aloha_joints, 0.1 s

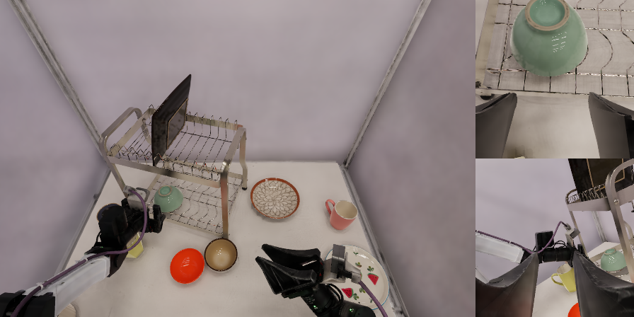R joints 43 22 15 40 -5 30, 159 -115 353, 56 64 53, 83 -41 -38, 34. L joints -5 81 34 27 9 2, 398 255 125, 90 -22 -37, -23 -97 2, 74. Camera -51 -56 877, 69 1 -72, 1 -100 0
[-0.082, 1.405, 0.591, 0.468, 0.154, 0.035, 0.85, 0.749, 0.387, 0.253, 0.696, -0.092, 0.526, 0.39]

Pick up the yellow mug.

[-0.080, 1.214, 0.601, 0.145, 0.056, 0.046, 0.61, 0.749, 0.387, 0.253, 0.696, -0.092, 0.526, 0.39]
